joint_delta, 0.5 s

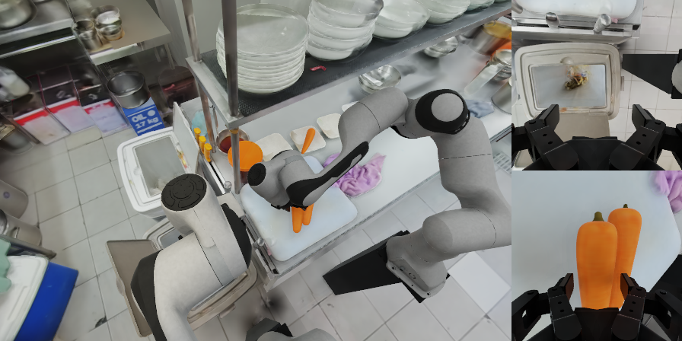R joints 157 -61 -105 -116 -58 87 74, 357 -29 73, -23 -44 -87, -54 -68 49, 56. L joints 1 -40 0 -153 0 113 45, 332 309 296, -1 0 -100, -100 -2 1, 85. Camera 149 305 946, 43 -28 -86, -52 -85 2

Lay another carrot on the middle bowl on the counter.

R488483507481470518515499
